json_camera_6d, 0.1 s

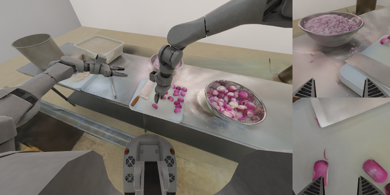R 93 17 655, -2 58 82, 71 -57 41, 51. L -176 -202 723, 80 -4 60, 43 73 -53, 75. Base. Head 0 54. Camera 626, -1 -58 -81
{"right": {"position": [0.093, 0.017, 0.655], "rotation": [-0.701, -0.589, 0.402, 0.713, -0.567, 0.413], "gripper": 0.051}, "left": {"position": [-0.176, -0.202, 0.723], "rotation": [0.418, -0.678, -0.604, 0.427, 0.734, -0.528], "gripper": 0.075}, "base": [0.000, 0.000, 0.000], "head": [-0.001, 0.943]}

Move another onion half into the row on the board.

{"right": {"position": [0.128, 0.000, 0.667], "rotation": [-0.730, -0.567, 0.381, 0.683, -0.591, 0.429], "gripper": 0.052}, "left": {"position": [-0.176, -0.202, 0.723], "rotation": [0.418, -0.680, -0.603, 0.427, 0.733, -0.530], "gripper": 0.075}, "base": [0.000, 0.000, -0.001], "head": [0.000, 0.943]}
